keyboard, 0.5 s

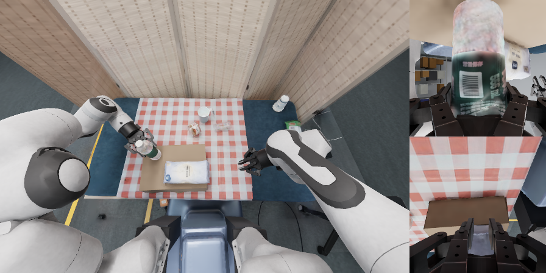R 175 663 141, -60 80 -9, 2 -9 -100, 20. L -281 652 215, 68 35 -64, 70 -4 72, 58. Camera 873, -1 91 40, 100 1 0

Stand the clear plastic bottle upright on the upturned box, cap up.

L> f16 x41
